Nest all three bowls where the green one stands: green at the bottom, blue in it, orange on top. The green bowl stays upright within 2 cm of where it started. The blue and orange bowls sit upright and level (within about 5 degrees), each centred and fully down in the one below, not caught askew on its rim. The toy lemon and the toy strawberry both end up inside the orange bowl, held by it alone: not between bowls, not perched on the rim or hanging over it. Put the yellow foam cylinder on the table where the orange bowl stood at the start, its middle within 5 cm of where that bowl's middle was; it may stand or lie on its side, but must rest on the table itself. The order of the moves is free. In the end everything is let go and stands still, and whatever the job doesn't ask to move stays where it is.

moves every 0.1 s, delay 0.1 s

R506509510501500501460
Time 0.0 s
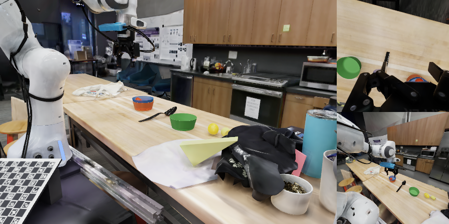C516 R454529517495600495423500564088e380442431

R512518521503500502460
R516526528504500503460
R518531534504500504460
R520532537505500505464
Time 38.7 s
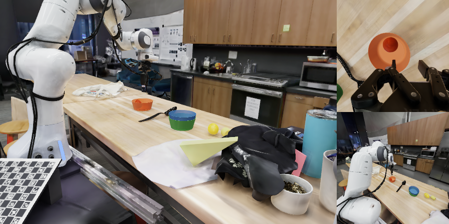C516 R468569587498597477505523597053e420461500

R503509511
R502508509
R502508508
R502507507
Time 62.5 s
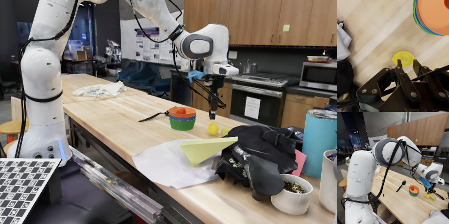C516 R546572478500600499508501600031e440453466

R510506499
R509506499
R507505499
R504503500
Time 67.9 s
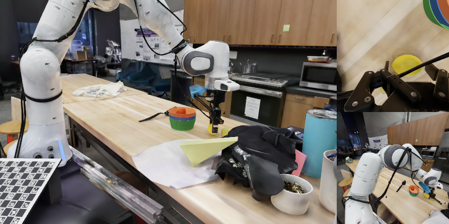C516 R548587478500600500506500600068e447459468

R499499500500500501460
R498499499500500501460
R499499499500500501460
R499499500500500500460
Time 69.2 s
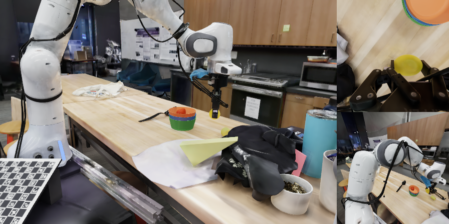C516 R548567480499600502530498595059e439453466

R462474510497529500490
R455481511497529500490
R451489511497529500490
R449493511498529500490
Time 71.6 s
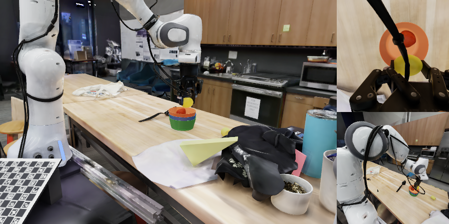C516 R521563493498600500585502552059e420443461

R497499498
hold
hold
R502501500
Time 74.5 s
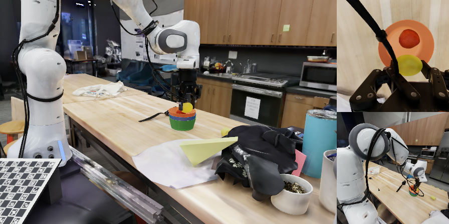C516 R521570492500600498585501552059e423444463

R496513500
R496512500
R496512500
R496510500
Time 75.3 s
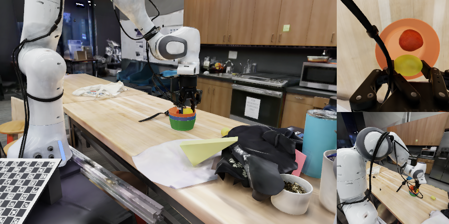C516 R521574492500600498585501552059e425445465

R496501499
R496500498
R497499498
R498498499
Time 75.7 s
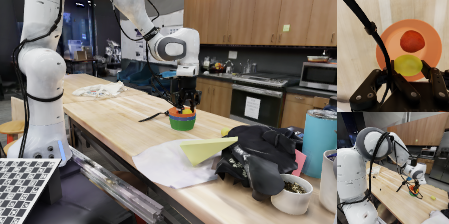C516 R521575492500600500585501552059e425445465

R498497500
R498496501
R498497501
R499498500
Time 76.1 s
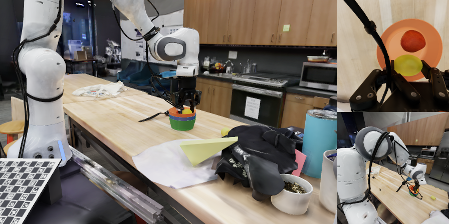C516 R521575492500600500585500552059e425445465

hold
hold
hold
hold
R500501500499500500514
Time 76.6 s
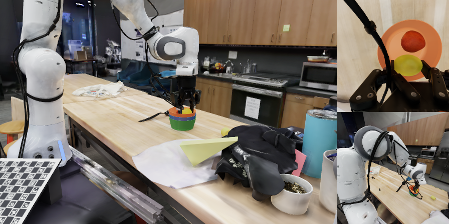C516 R520575492500600501585500552059e425445464

R500500500499500500509
R500500500499500500509
hold
R502479499499498500500
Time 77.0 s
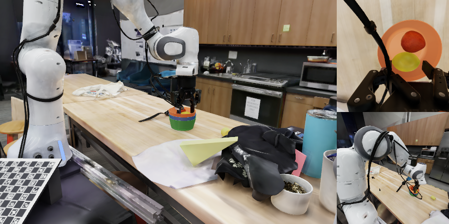C516 R520575492500600501585500552067e424445464

R503459498499496500500
R513455492499488501500
R523458486500482501500
R532472478499476501500
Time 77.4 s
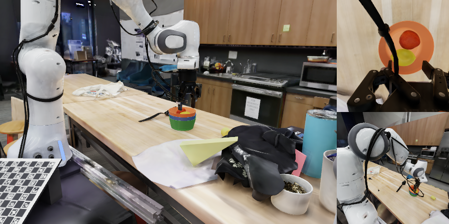C516 R522565492500600501580499560067e422444462

R538485473499474501500
R541494474498472501500
R544500476498472502500
R546504479498472502500
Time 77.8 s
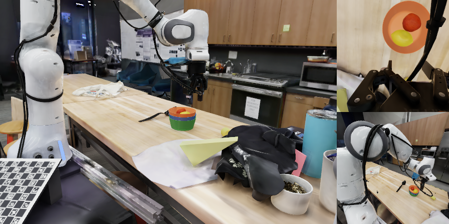C516 R531559483502600501561498579067e424444461

R548506480498472502500
R548508480499472502500
R548509480499472502500
R548512481499472502500
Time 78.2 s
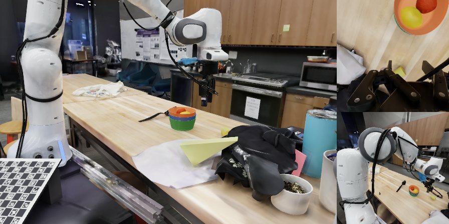C516 R543560476502600500537499593067e432448463

R547515482499471502500
R536514490499479502500
R532518493499481502500
R528520495500482502500
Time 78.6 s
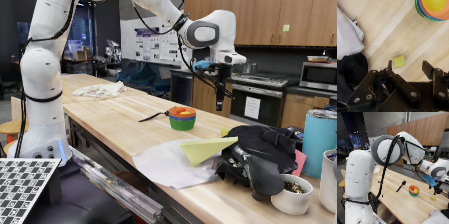C516 R552563470501600500515500599067e440453464

R526520496500482502500
R521516497500487502500
R517517498500489502500
R513516501500490502500
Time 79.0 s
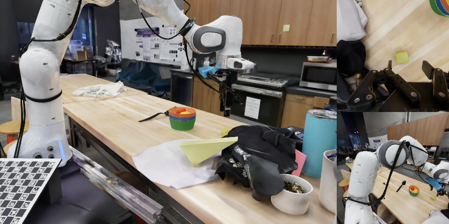C516 R556567468501600499500501600067e444456464

R511516502501491501500
R511515502501492501500
R512514502501492501500
R513514501500492500500
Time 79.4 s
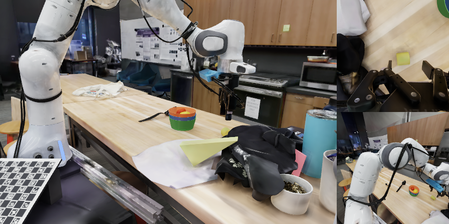C516 R557570468499600500492500600067e447458464

R513514501500493500500
R512514502500494500500
R512511502500496499500
R512508502500497499500
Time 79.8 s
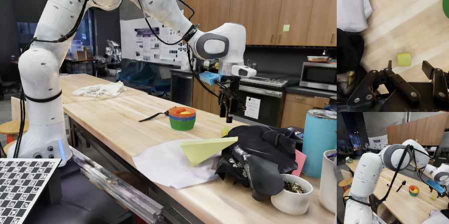C516 R557573467498600499487500599067e448459464

R512506502
R512505502
R511505502
R510505502
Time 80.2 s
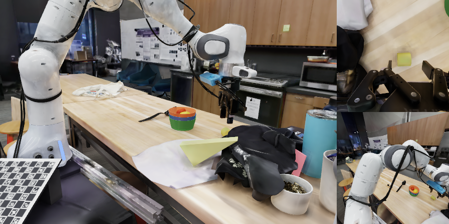C516 R559573468499600499485501599067e449460464

R507505501
R504503501
hold
hold
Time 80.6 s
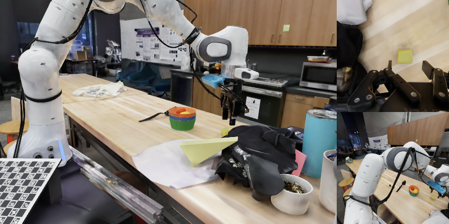C516 R560575468499600499485501599067e451461465

R499498500
R498498500
R498498500
R498499500
R498499500
R498499500
R498499500
R498499500
R498499500
R498499500
R498499500
R498499500
R498499500
R498499500
R497499500
R497499500
R497500500
R497500500
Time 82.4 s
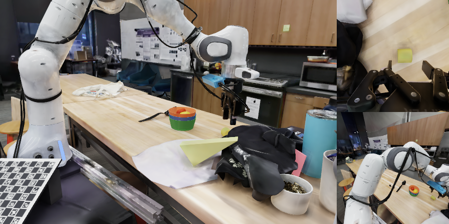C516 R561574468500600499485501599067e451461465

hold
R499510500500498500489
R499518500500497500489
R500522500500497500492
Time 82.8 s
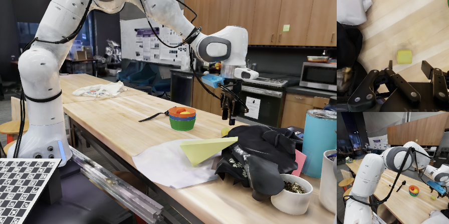C516 R559576468499600500483500599056e451461465

R503524500
R506523499
R508522499500498498500
R509520499
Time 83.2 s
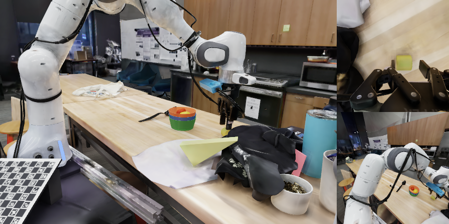C516 R558580468498600500482500598056e451462465

R509518499
R508517499
R508517499
R508516499
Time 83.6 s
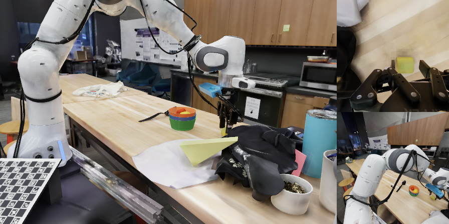C516 R558584468499600500481500598056e452463465

R508513499
R509510498
R509508498
R509507499
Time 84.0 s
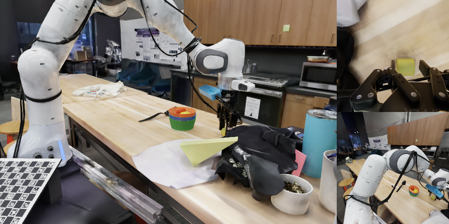C516 R558585468499600500481500598056e453464465

R508506499
R507505500
R506502501
R505500501
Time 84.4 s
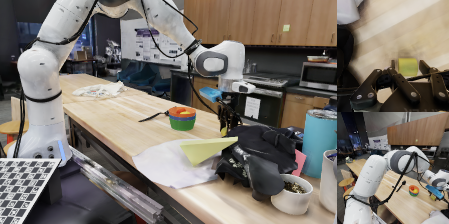C516 R559587468500600500481500598056e454465465

R503499501
hold
hold
hold
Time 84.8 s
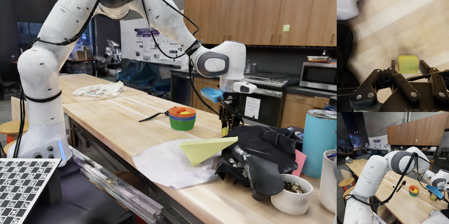C516 R560587468500600500481500598056e454465465

R498500499
R498500500
R498500500
R498500500
R498500500
R498500500
R498500500
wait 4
R500499500500500500460
R500499500500500500460
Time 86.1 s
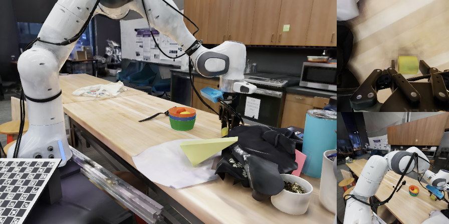C516 R560587468500600500481500598048e454465465

R500499500500500500460
R500499500500500500460
R500498500500500500468
R500498500500500500471
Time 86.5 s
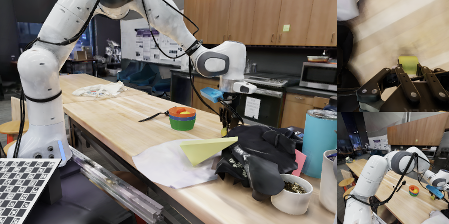C516 R560587468500600500481500598030e454465465

R500490500500500500471
R500481500500500500471
R500468500
R499458499
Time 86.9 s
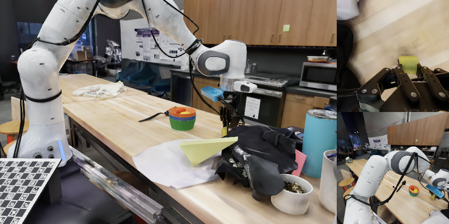C516 R560584469500600500481500598030e453464465

R498448497
R497443495
R496457494
R496474494
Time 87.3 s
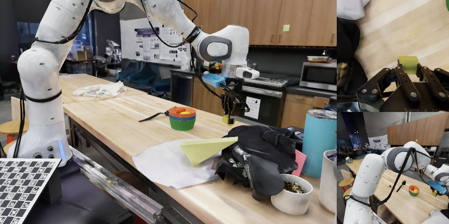C516 R561570470500600503480497598030e450461464

R496490494497501500490
R497499494497501500490
R497502493496501500490
R498502493496501500490
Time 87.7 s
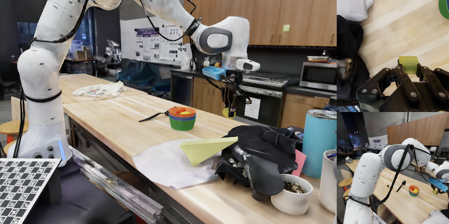C516 R561567469500600503480498598030e448459463

R498502495497501500490
R498501497
R498501499
hold
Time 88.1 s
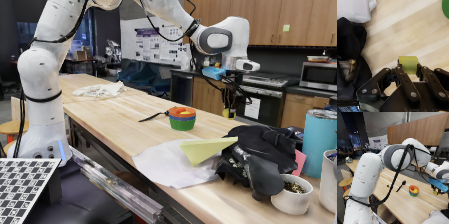C516 R560567468499600500481500598030e448459463

hold
hold
hold
hold
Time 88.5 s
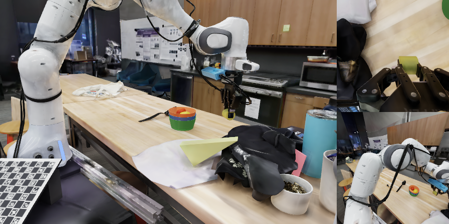C516 R560568468499600500481500598030e448459464

hold
R495500520501498500490e497498504
R476502573501494501490e487494515
R441504643501487501490e472488529
R444503629501489501490e474488526
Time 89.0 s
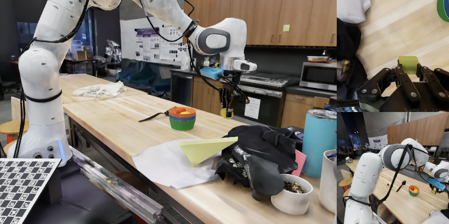C516 R556569482498600500476499597030e445458467

R405502666501484500490e459482531
R428500608501489500490e469485517
R386499633501483499490e456481518
R415497588501488499490e467485509
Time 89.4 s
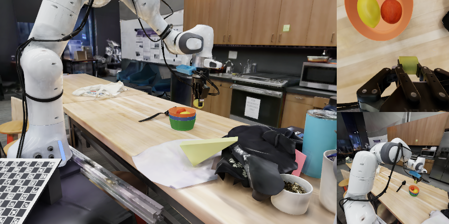C516 R527570533497600500460499591030e435454478

R370497610501483499490e454482511
R404496573501488499490e466486505
R371496581501484498490e458484504
R410496549501489498490e470488500
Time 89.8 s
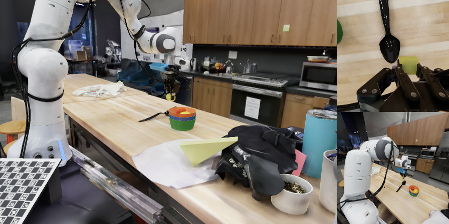C516 R493570562498600499446499584030e425451482

R397496547501488498490e467487498
R415496533501490498490e473489496
R443496520501493498490e482492495
R472496508501497499490
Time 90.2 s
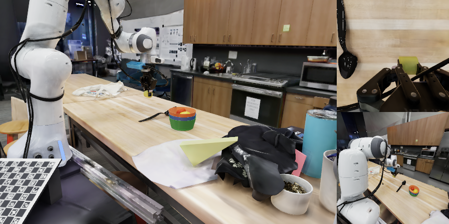C516 R467570574499600499437500578030e418449483

R495497499
R505497497
R505498498
R504498499
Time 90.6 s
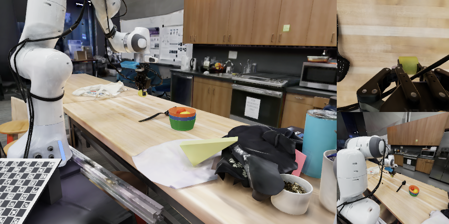C516 R467570574500600499438501578030e416448482

R502498500
R500498500
R499498501
R498499501
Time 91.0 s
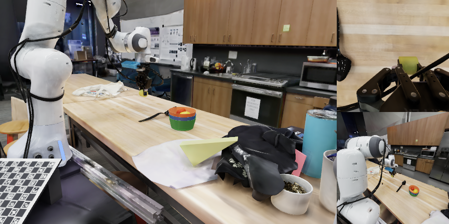C516 R467569574500600500438500578030e416448482

hold
hold
hold
hold
